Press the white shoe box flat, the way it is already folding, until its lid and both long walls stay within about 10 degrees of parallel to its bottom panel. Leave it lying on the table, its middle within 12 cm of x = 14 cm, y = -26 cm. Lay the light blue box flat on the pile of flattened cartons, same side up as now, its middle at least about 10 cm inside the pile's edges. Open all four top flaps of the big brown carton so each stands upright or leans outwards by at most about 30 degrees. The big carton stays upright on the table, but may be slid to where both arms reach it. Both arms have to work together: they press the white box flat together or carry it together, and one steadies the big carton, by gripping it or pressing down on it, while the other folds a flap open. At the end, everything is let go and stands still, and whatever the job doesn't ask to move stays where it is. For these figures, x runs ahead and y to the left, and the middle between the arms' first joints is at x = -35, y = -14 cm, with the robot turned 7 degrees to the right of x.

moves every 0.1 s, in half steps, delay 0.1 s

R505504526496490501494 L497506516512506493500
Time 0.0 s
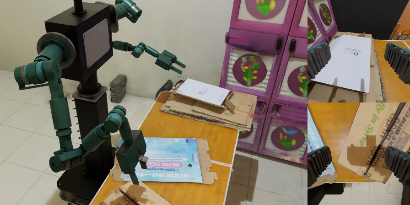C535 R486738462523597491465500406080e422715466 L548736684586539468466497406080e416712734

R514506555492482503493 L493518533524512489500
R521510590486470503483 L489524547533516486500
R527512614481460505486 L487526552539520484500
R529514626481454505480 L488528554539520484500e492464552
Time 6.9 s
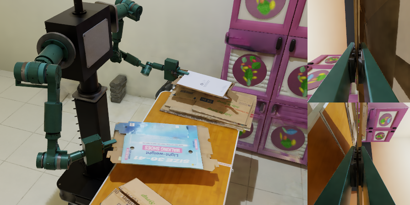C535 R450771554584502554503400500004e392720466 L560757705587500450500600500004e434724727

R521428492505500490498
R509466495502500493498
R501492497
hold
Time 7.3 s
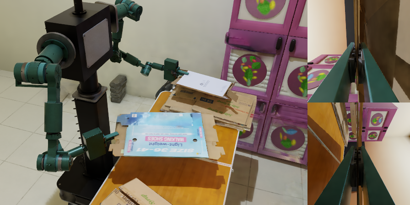C535 R453759553584496554497400497003e395717461 L559757705587500450500600500004e434724727

hold
hold
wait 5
R523480492502508499498 L494500472502504499496
R545462483501518497498 L486500445502506499496
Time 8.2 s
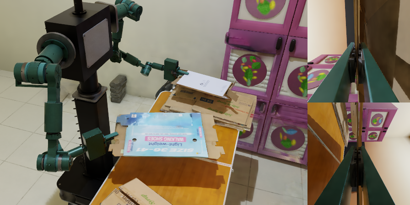C535 R454759553585495553496400497003e395717461 L559757704586500450500600500004e434724726

R565446474500526496498 L476500406500512500496
R574438470502528495498 L470502383500514500496
R580432468502530495498 L466500372500516500496
R578432469502530495498 L467500376500516500496
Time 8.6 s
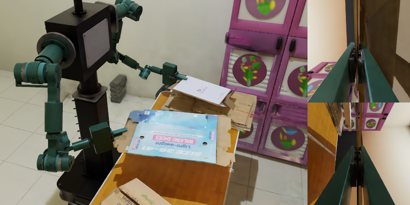C535 R468747547593492536492400498003e396717461 L554757684582500442500600501004e431724720

R563444475502526495498 L466504372500516500496
R550456479502520495498 L464508375500516500496
R526480490501510497498 L461514376500516500496e500500477
R508494499 L458518375501516502496e503502480
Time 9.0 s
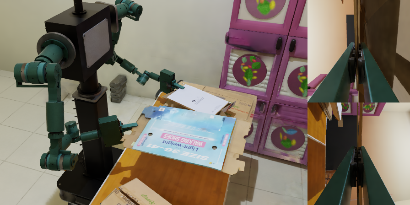C535 R481736542597488519488401498003e398719464 L546758657574500433501600501004e429724711

L453524379501518504496
L453530385503516501496
L450536382503516503496
L450538386504516505496e517504472
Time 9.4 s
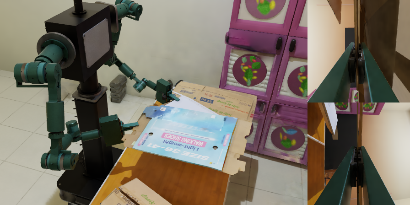C535 R481736542598488518488401498003e398719465 L536765631566503425499600503004e430725705

L446544390506518504496e523506475
L445546390504518505496
L450544399504516505496
L455540408504514505496
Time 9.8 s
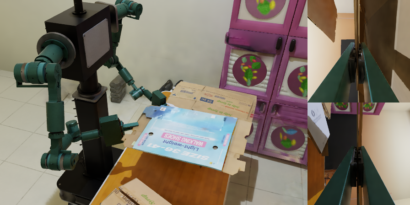C535 R481736542598488519488401498003e398719465 L525775608555508417495600506004e434726698

L472544442512508508496
L485546471519504510496e508502505
L494548489522502513532e509504518
L497548499523500515532
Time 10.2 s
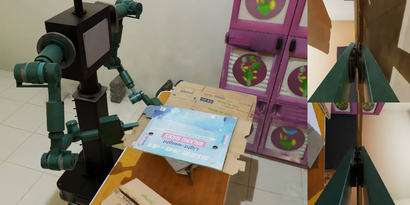C535 R481736542598488519488401498003e398719465 L520782595550518415491598515008e437726693

L499526503513500506523
L500504500503500501512
R513506519499500503498 L485496523
R528512536500500504498 L472492546
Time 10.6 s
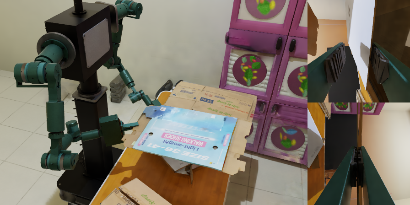C535 R482736543598488518488401499003e399719466 L519787597549527417486596523035e436726696

R541514553500500506498 L461490561
R547516564 L456484565499498498500
R548516567500498504498 L455460540496488495500
R551516569500500506498 L454436515493480492500e412454486
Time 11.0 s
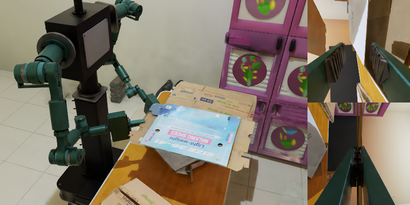C535 R491740556598493519493400500003e404723478 L511781610553525419487597522035e425722704

R550518567500500506498 L445410497486474490500e422452509
R551518569500500506498 L444394493481466488500
R542512555500500504498 L452384492479462489500e456466531
R534510545500500504498 L460370489479458489500e470474522
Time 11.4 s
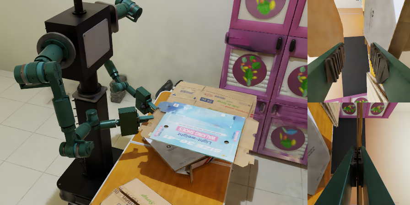C535 R501744570598497519497400500003e410725490 L503761608569510428496599510035e413714705

R517506523 L478392491484464491500e486486509
R505500507 L491418493487472494500
L499466498492488501500
L499494498
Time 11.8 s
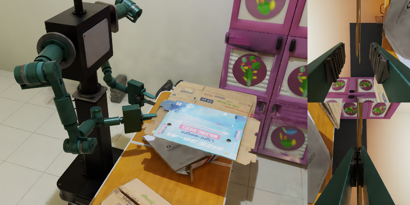C535 R504745573598499519499400500003e412726494 L501743606582499443500600499035e410712706

hold
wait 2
L520502486
L541502472
L551502464
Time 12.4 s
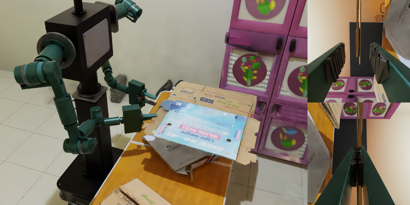C535 R504745573598499519499400500003e412726494 L504744605582500442500600499035e412713704

L554502461
L549500465498500501464
L545500466498502501464
L527500481500502500473
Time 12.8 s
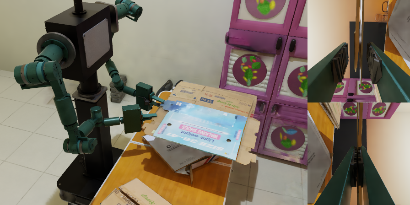C535 R504745573598499519499400500003e412726494 L514744597582500442499600498021e420718699

L509500495500500500484
L500502500500500500489
L500500500500500500489
L500500500500500500489
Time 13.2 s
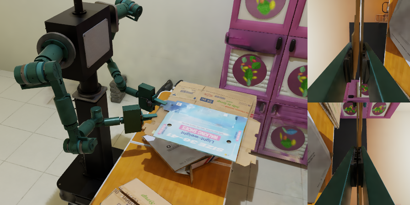C535 R504745572598499518499400500003e412726494 L517744595581500442500600499011e423720697

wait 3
R500500500500500500526
R500500500500500500526
R499500498503500501519
R499500498503500501507
hold
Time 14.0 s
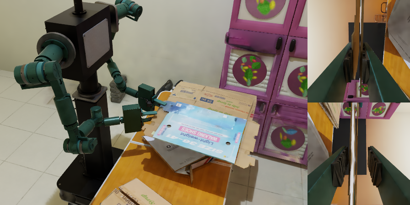C535 R504744573598498519498400501029e412726494 L516745595581501442499600500011e423720697

hold
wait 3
R475500496 L505504526
R450502491 L512506551
R442504487 L518512583500498500490
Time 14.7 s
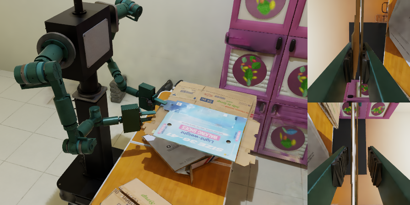C535 R501744572598498519498400500029e410726493 L517745599581500442499600499011e423720701

R443502489 L523516609
R468502495 L525520619501498497490
R493502498 L523522621
L517520622504498499490e506484592
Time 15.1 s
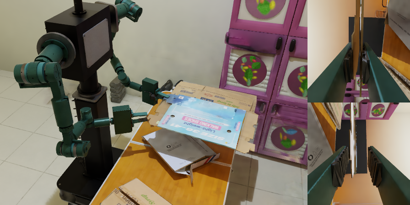C535 R491745571598499519499400500029e405727491 L522748622582499443499600497011e425720718

L513522623e505478588
L510524624502498499490
L507526623504498500490
L505524622
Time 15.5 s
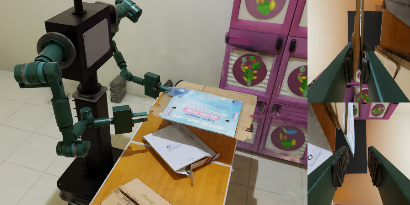C535 R491745571598499519499400500029e405727491 L525754651583500444499600500011e427714740

L501526623504498500490
R501508497512504504500 L501526623e508464561
R504514494523506511500 L503524623504498499490e507466553
R505518492528508513495 L501524623
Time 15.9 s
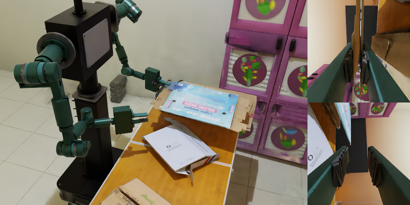C535 R492745570599499517500400494029e405727491 L526759674584501445499600501011e430708754

R504522492531508514495 L503526623504498500490
R504522492532508516494 L502524621
R505522490533508515495 L503524623504498500490
R505522492533508514494 L504524620e515486522
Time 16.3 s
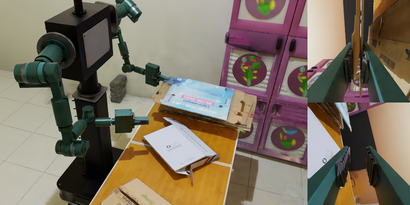C535 R493750568599507512510405471023e403727493 L526764701584503446499600503011e435702764

R504522492531508514500 L504524620504498499490e513494512
R504522492532508516495 L500524594504498499490
R505522492533508515500 L503524571503498501490
R505522492533508515494 L503536537504498505490
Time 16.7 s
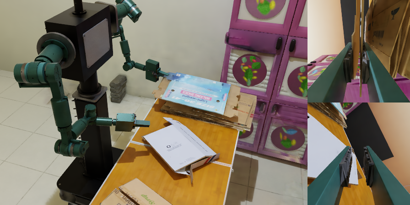C535 R494754566598515508517417447017e402728494 L526770723585505448498600506011e439701767

R506522493532508516495 L500548513507500506490
R509524495532508516495 L501550502505500507514
R509524497533508514500 L503546501505500507506
R514526497533510514500 L500548500505500509514
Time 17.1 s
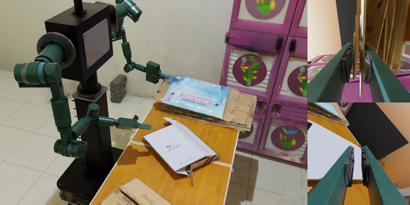C535 R496759565597525508522435427011e402728494 L527779727585510448494599509017e442704764

R516528498532510516500 L500546500505500509509
R520528501533508515500 L500544500505500509512
R522530502533508514500 L503540501505500509507
R513516501518504508500 L501524502504500505500
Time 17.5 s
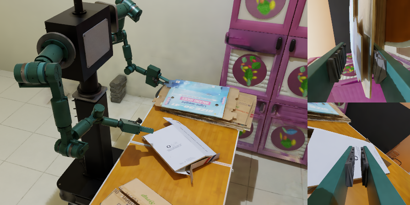C535 R499765565594533508523458412010e403728495 L527788727584517448488598513034e444708761

R502502499 L500506500
hold
hold
hold
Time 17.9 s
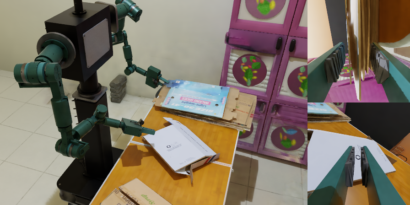C535 R501767565593535509522464410010e404728495 L527790727583519448486598514035e445708761

R511514502513504506500 L478500517501498502500
R523528504528508513500 L455498529503498503500
R527530503533508515500 L437498538504500505500
R527528505533508514500 L432498542505500507500
R525528504528508513491 L449486523504500505500
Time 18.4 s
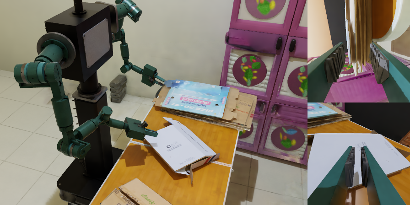C535 R505772566590541512520484403010e406727495 L518790733583522449484597515035e440705763

R522526502526508514491 L467472504
R513512501515504507500 L479444478
R504502500 L485424461499500503500
L491436435493498511500
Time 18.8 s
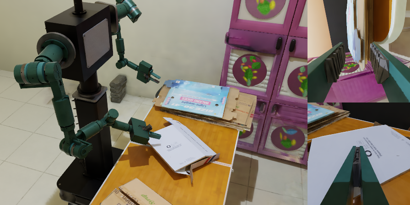C535 R509776566588546515517500401000e408727495 L511781730583523449482597515035e432696768

L496456414489498517500e450458503
L501464393484498519491e450480486
L502474384482496521491
L505476381481496524490
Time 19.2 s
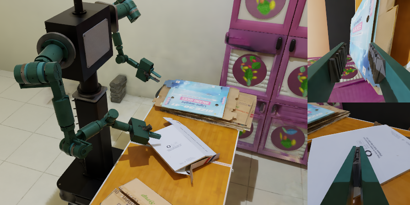C535 R509776566588546515517500401000e408727495 L511771711581528448470595506029e423687769

L504476379481496524494
L506476378481496524492
L506478378479496525494
L511484379477496525493
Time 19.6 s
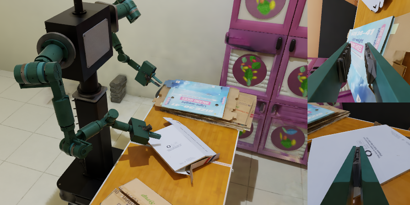C535 R509776566588546515517500401000e408727495 L512766685576536446453588493018e414692758

L516488377477496525495e447556362
L523496377476494528495e460560340
L527504377478494527500
L531510376476496528500
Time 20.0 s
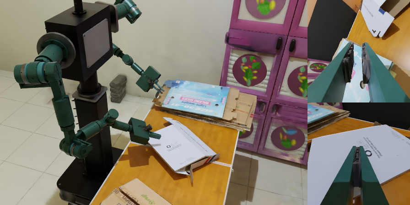C535 R509776566588546515517500401000e408727495 L516765659570542442437574477011e405703731

L534514379474496529500
L536516378474494529500
L535514376476496528500
L534514379478498527500
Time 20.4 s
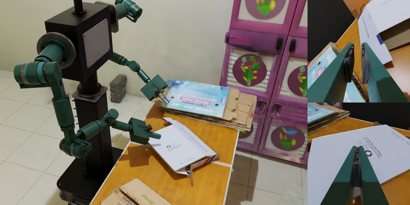C535 R509776566588546515517500401000e408727495 L523768633563545436424552461010e412714706

L537514380476496528500
L537514380476496528495
L536514378476498528495
L535516382477498525500
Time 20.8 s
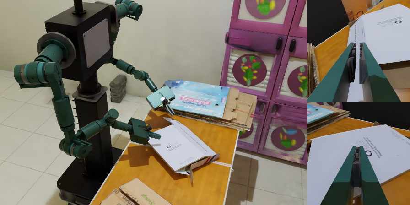C535 R509776566588546515517500401000e408727495 L531773604553545429416522451002e430723693

L536512384477496525500
L529508410482496521496
L521504437488498513500
L510502469494500507500e530504493
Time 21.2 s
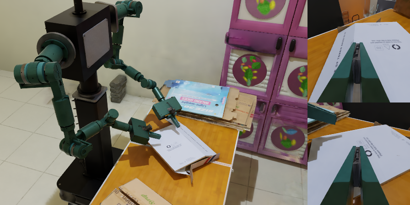C535 R509776566588546515517500401000e408727495 L536775585548544424415503447000e443726684

L503500490e513504506
hold
hold
hold
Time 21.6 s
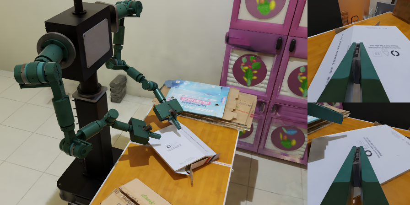C535 R509776566588546515517500401000e408727496 L536775582547543423415500447000e447726683

R501524502 L501524502
R501548502 L503548503
R501554502 L501552504
R498552501 L498548501
R495546498 L497544497
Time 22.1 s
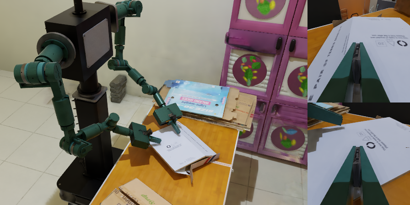C535 R509785566588545515517500401000e407728499 L536784583547543423415499447000e451727685

R492538496 L494540496
R492538496 L495540498
R492538496 L493542498
R493528498 L494536500
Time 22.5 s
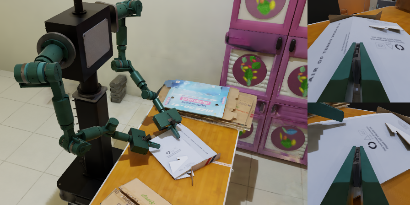C535 R508794565588546515517500401000e405728502 L536792581548542423415500447000e456728685

R493518498 L495528504
R494512500 L494522507
R494512500 L495520508
R496508500 L496514506
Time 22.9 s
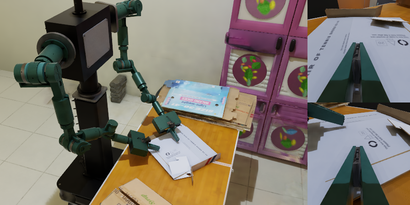C535 R507797566588544515517499401000e405728505 L535796581548541423415501447000e459728686

L497506503
R498504501 L497506503
R497504499 L499506503
R496504500 L498506501
R496504501 L496506501
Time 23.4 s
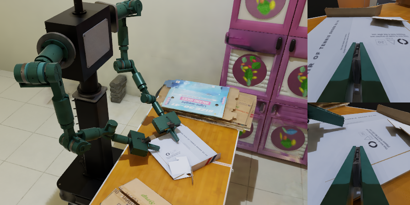C535 R507797566588544515517499401000e405728505 L535797582548541423415501447000e460728686

R497504499 L497504503
R497504499 L497506503
L497506503
R497504499 L496504501
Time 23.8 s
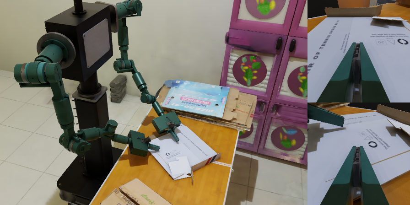C535 R507797566588544515517499401000e405728505 L535797582548541423415501447000e460728686

R498504501 L497506503
R496504501 L497506503
R496504500 L498504501
R497504499 L498506501
L497506503
R498476501 L497478503
R496448500 L496452501
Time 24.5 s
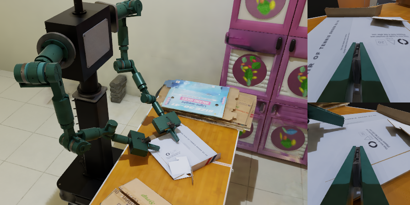C535 R507796566588545515517499401000e405728503 L535797582548542423415500447000e459728686

R494426479498490501514 L485436499499500503514
R494412462494482502506 L476424494495500504506
R490418433489468504500 L467432491491498505500
R493412411485456501500 L455442489489498506500
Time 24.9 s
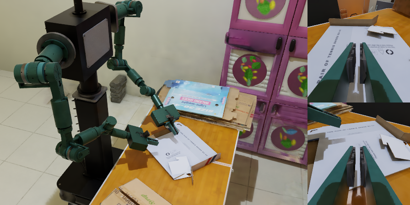C535 R505781561585547523528497404006e407723484 L532783583547542422415498447004e447727686

R490412404485454501508 L451446488489500506510e459492515
R495412395484456502508 L449452489490500508510e465494519
R494412396481454501508 L451450488489502506509
R495412395483456500500 L453450488489500506505
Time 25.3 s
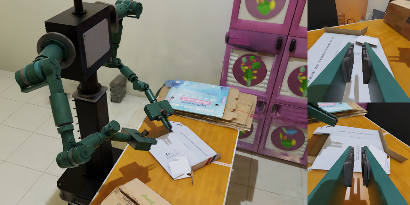C535 R502762541572552546560488421013e422696447 L521772580545538419416489447013e438725688

R494416391482456496508 L450448486490500508507
R494422387478456493506 L451450488490500508505
R495430382477458489508 L451448488489500506507
R495434382475458486506 L451448488489502506506
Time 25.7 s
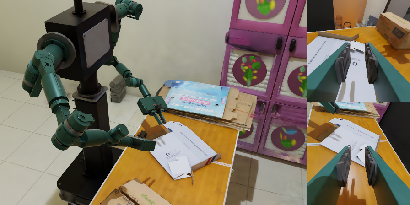C535 R498747519554559560582476448023e429656430 L511761577543534416417479449022e431723692

R490450380473460480509 L453450488490500508507
R492458373472460476506 L453448488490500508505
R489472372471464472509 L456454491491500503506
R486480371472466470507 L460460491491500505500
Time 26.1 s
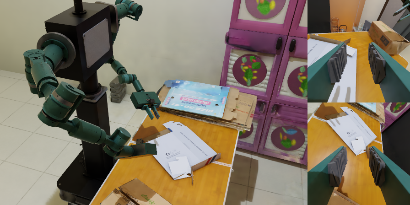C535 R496737493545564563588456481035e424633426 L501749575541529414418470451032e426721695

R485490373473468467510 L479478495
R484498370472468465507 L496496500
R483502372472470465509
R484504370472470464507
